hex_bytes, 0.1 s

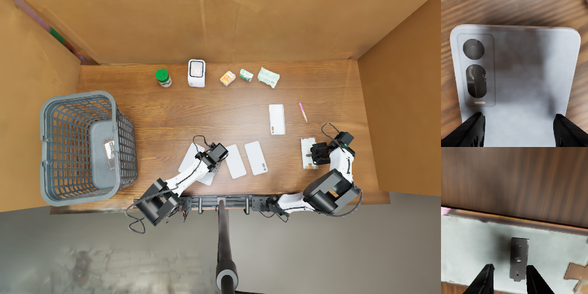R 473 983 109, 2 100 7, 15 7 -99, 24. L -54 992 58, 2 100 5, 93 0 -37, 51. Camera 1019, 0 99 15, 100 0 0

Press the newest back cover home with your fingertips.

800800800800800800BF47EE7FD8208067E77F6777
